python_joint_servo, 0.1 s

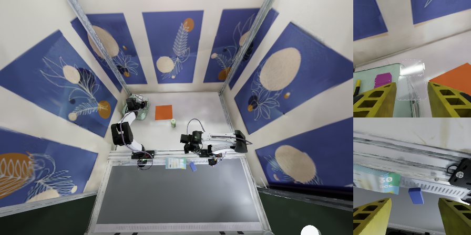R joints 79 69 50 -70 -14 69, -1 -120 96, -24 6 -97, 16 -98 -11, 61. L joints 10 92 57 11 23 18, 478 315 187, 89 -25 -39, -32 -94 -12, 38. Camera -166 -16 942, 51 1 -86, -2 -100 -2
right.servo_j([1.374, 1.197, 0.871, -1.224, -0.240, 1.199])
right.gripper.move(0.061)
left.servo_j([0.167, 1.597, 0.987, 0.184, 0.402, 0.319])
left.gripper.move(0.038)

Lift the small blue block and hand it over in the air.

right.servo_j([1.573, 1.216, 0.834, -1.204, -0.236, 1.330])
right.gripper.move(0.062)
left.servo_j([0.234, 1.714, 1.066, 0.164, 0.456, 0.286])
left.gripper.move(0.000)
